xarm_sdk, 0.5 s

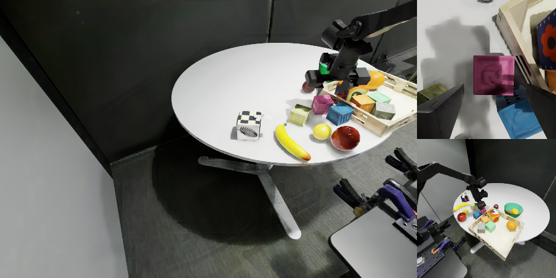R 462 -72 90, 22 -11 -97, -47 -88 -1, 67. Camera 42 543 527, 68 -22 -70, -41 -91 -10
arm.set_servo_cartesian([462.0, -71.7, 90.0, -179.6, -14.0, -28.3])
arm.set_gripper_position(657)

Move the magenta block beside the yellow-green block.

arm.set_servo_cartesian([465.9, -74.0, 70.7, -179.7, -13.7, -28.2])
arm.set_gripper_position(671)
